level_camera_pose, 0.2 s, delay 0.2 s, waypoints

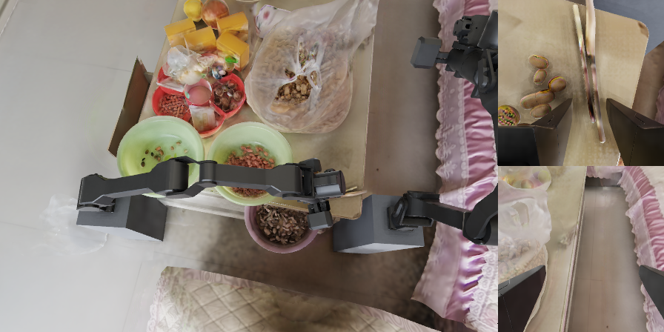R 463 638 495, 6 62 78, 100 1 -8, 86. L 223 919 202, 51 86 7, 14 0 -99, 32. Camera 1386, 1 95 30, 100 -1 0
R616659374506562578600501492086 L556730300551586507514500401032

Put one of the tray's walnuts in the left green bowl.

L556730301551586508514501401028
